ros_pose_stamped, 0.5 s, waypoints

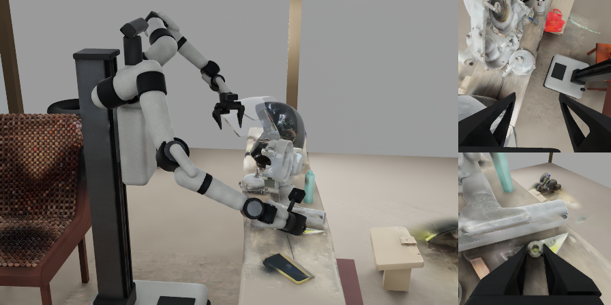R 560 -148 14, 44 72 -54, 86 -52 1, 27. L 278 303 211, 21 -54 -82, -94 -35 -1, 77. Camera 509 -1747 851, -11 93 -34, 99 11 0
right_pose: {position: {x: 0.5597, y: -0.1483, z: 0.0138}, orientation: {x: -0.763, y: -0.433, z: -0.421, w: 0.232}}
right_gripper: {position: 0.0271}
left_pose: {position: {x: 0.2781, y: 0.3035, z: 0.2110}, orientation: {x: 0.783, y: -0.545, z: 0.249, w: 0.170}}
left_gripper: {position: 0.0767}

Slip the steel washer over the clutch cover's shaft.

right_pose: {position: {x: 0.5579, y: -0.1563, z: 0.0214}, orientation: {x: -0.762, y: -0.434, z: -0.422, w: 0.230}}
right_gripper: {position: 0.0194}
left_pose: {position: {x: 0.2782, y: 0.3035, z: 0.2110}, orientation: {x: 0.782, y: -0.545, z: 0.250, w: 0.170}}
left_gripper: {position: 0.0785}
